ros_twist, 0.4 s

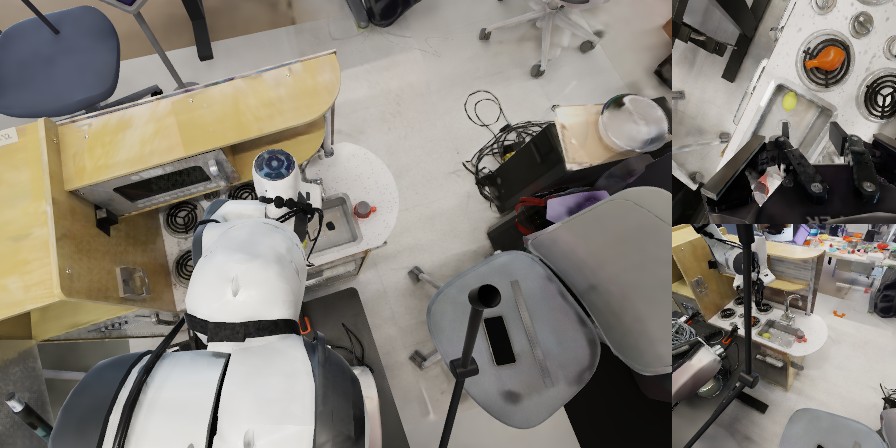R 542 -140 201, 0 10 -100, 86 51 5, 50. Camera 254 -196 1070, 28 -8 -96, -27 -96 0

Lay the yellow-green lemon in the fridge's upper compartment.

twist: {linear: {x: 0.020, y: -0.044, z: -0.111}, angular: {x: 0.01, y: 0.07, z: -0.05}}
gripper: {position: 0.050}
